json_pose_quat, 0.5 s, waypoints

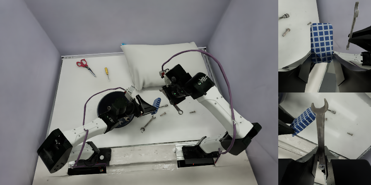R 215 -128 261, 33 21 -92, 53 -85 0, 14. L 202 -28 189, 41 -88 -24, -9 -30 95, 51. Camera -111 41 969, 47 -1 -88, -3 -100 -1
{"right": {"position": [0.215, -0.128, 0.261], "rotation": [0.056, -0.942, -0.269, -0.192], "gripper": 0.014}, "left": {"position": [0.202, -0.028, 0.189], "rotation": [0.583, 0.784, 0.088, 0.196], "gripper": 0.051}}

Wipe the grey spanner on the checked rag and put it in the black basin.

{"right": {"position": [0.217, -0.115, 0.259], "rotation": [0.058, -0.940, -0.277, -0.192], "gripper": 0.000}, "left": {"position": [0.237, 0.042, 0.192], "rotation": [0.560, 0.767, 0.170, 0.265], "gripper": 0.012}}
